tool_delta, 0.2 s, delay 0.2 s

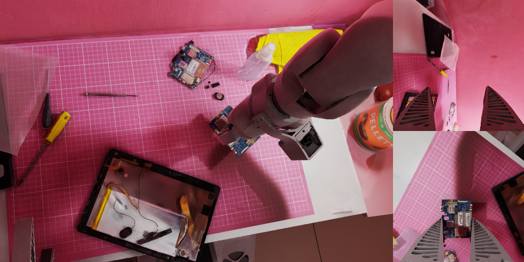R 199 677 180, -5 100 7, -73 2 -69, 61. L -126 559 -31, -14 36 92, -5 -93 36, 119. Camera 739, 17 96 24, 98 -18 0

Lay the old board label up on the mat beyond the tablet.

R515402525495501458488
